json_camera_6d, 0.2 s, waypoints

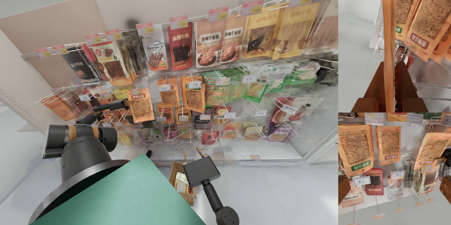R 117 209 608, -27 -61 74, -95 29 -11, 72. L -267 -85 845, 98 -21 -4, -3 -30 95, 3. Base. Head 49 43. Camera 1356, -16 -77 -62
{"right": {"position": [0.117, 0.209, 0.608], "rotation": [0.149, 0.737, 0.660, -0.952, 0.288, -0.106], "gripper": 0.072}, "left": {"position": [-0.267, -0.085, 0.845], "rotation": [0.208, 0.931, 0.300, -0.028, -0.301, 0.953], "gripper": 0.003}, "base": [0.000, 0.000, 0.000], "head": [0.850, 0.751]}

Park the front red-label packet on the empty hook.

{"right": {"position": [0.117, 0.209, 0.608], "rotation": [0.152, 0.735, 0.660, -0.951, 0.291, -0.104], "gripper": 0.072}, "left": {"position": [-0.267, -0.087, 0.850], "rotation": [0.203, 0.935, 0.292, -0.037, -0.291, 0.956], "gripper": 0.000}, "base": [0.000, 0.000, 0.001], "head": [0.846, 0.752]}
